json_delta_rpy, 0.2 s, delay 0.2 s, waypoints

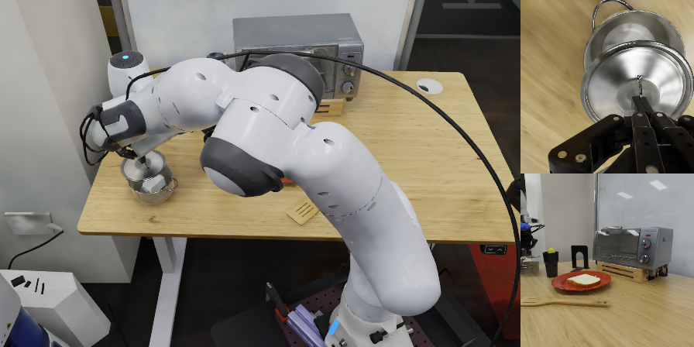R 595 324 114, 16 5 -99, -33 94 -1, 3. Camera -303 399 969, 61 -29 -73, -42 -91 0

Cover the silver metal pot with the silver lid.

{"arm": {"position": {"x": -13.8, "y": -5.6, "z": -6.3}, "rotation": {"roll": 0.2, "pitch": 0.0, "yaw": 0.1}, "grip": 0.00}}
